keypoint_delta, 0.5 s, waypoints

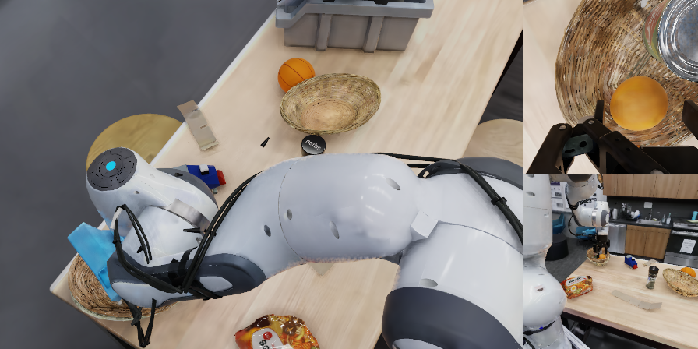R -192 924 347, 2 100 -1, -64 2 76, 79. Camera 997, 0 87 50, 100 0 0

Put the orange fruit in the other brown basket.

R503522496492501507498497500
